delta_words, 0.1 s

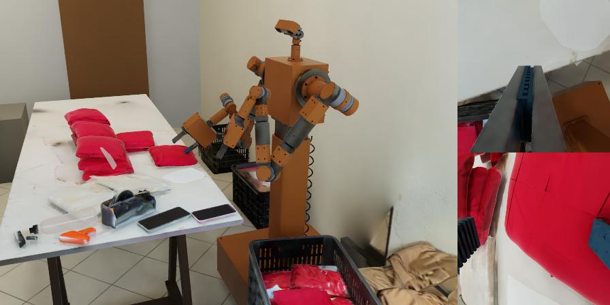R -217 661 1899, -79 60 -8, 51 73 46, 85. L -34 609 1642, -47 88 0, -1 -1 100, 0. Camera 739, 0 34 94, 100 0 0

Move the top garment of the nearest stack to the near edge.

R right 2 up 14 away 1 tipright 1 open 1 L right 0
